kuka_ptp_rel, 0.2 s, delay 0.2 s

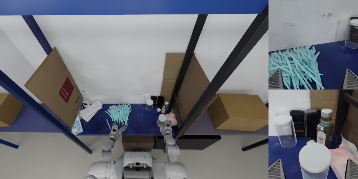R joints -80 0 6 -154 6 -69 -3, 471 -268 189, 82 -6 -57, -7 -100 0, 119. L joints 91 1 0 -143 7 39 -18, 456 163 159, 86 -22 -47, -25 -97 0, 119. Camera -74 7 1358, 63 2 -77, 2 -100 -1

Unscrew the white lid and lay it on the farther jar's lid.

R: PTP_REL {A1 3.67, A2 -0.01, A3 -0.34, A4 3.82, A5 -0.07, A6 -0.81, A7 -0.74}
